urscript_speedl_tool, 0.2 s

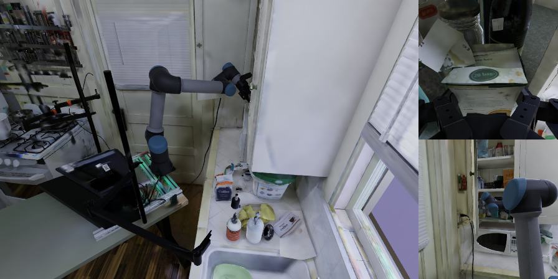R 292 622 1314, 59 54 -59, -71 0 -71, 71. Camera 1055, 0 58 81, 100 0 0

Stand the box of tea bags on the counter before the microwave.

speedl(in_tool([-0.070, 0.078, -0.123, 0.57, -0.01, -0.38]), a=5)
rq_move(162)
